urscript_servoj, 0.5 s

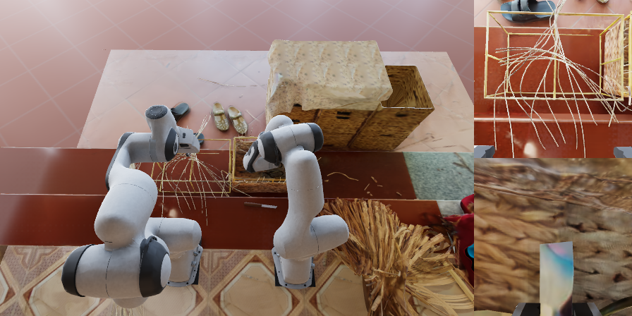R joints 15 48 -2 -125 3 172 46, 493 -137 48, 0 -1 -100, 18 -98 1, 21. L joints 0 -39 1 -159 -1 120 45, 328 250 447, 1 -2 -100, 1 -100 2, 78. Camera -181 -9 1385, 47 1 -88, 1 -100 -1
servoj([0.2684, 0.8327, -0.0263, -2.1822, 0.0459, 3.0105, 0.8072]) # right
rq_move(186) # right
servoj([0.0045, -0.6806, 0.0091, -2.7734, -0.0145, 2.0979, 0.7886]) # left
rq_move(1) # left

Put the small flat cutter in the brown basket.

servoj([0.2551, 0.8563, -0.0136, -2.1605, 0.0648, 3.0185, 0.7871]) # right
rq_move(219) # right
